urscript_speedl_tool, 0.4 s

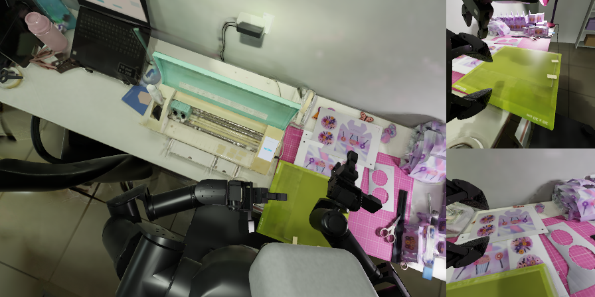R 490 931 188, 42 64 64, -36 76 -54, 59. L 226 966 33, 74 67 -3, -67 74 3, 60. Camera 1051, 0 97 24, 100 0 0

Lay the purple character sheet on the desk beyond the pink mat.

halt
